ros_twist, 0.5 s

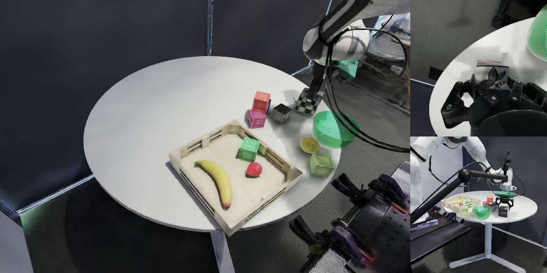R 570 -327 50, 0 1 -100, -36 93 1, 85. Camera 222 490 608, 56 -44 -71, -61 -79 1

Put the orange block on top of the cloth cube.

twist: {linear: {x: 0.045, y: 0.101, z: 0.185}, angular: {x: -0.01, y: -0.01, z: 0.09}}
gripper: {position: 0.086}
